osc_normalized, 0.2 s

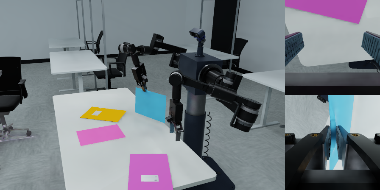R 404 -149 256, -31 -21 -93, 76 53 -37, 8. L 374 444 173, 0 2 -100, 0 -100 -2, 84. Base. Head 0 36. Camera 815 1588 860, -21 -92 -34, -98 22 0

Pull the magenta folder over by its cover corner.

[0.000, 0.000, 0.000, 0.000, 0.000, 0.000, 0.87, 0.000, 0.000, 0.000, 0.000, 0.000, 0.000, -1.00, 0.014, 0.061, -0.032, 0.000, 0.000]
